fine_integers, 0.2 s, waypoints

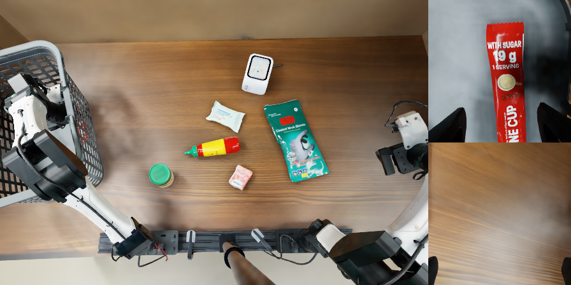R 235 -453 234, 47 -14 -87, 30 -90 31, 103. L 403 520 66, 24 4 -97, 33 -94 4, 56. Camera 37 37 912, 31 0 -95, -1 -100 0
23483,-45261,23446,27786,5354,6499,10263,40261,52004,6583,30698,5283,3925,5614

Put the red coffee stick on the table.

23493,-45210,23421,27810,5306,6554,10280,39905,51537,3110,30527,5330,3108,5580
